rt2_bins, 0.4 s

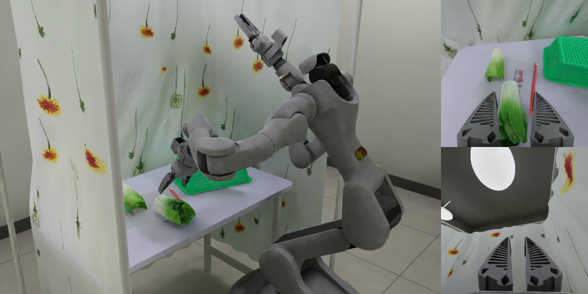R 438 -175 741, 71 11 70, 16 -99 0, 40. L 468 246 124, 57 -11 -81, -25 -97 -4, 99. Camera -590 1395 857, 55 -76 -34, -81 -58 0

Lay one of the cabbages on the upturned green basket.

0 128 128 128 128 128 128 170 129 136 127 125 138 137 43
